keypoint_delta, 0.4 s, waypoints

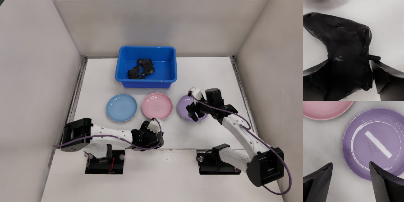R 222 843 409, -51 71 48, 69 0 72, 64. L -15 931 286, 27 75 61, 89 5 -46, 72. Camera 967, -1 87 49, 100 1 0

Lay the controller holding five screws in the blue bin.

R500500500497500497503500503 L488373623476494512551502479
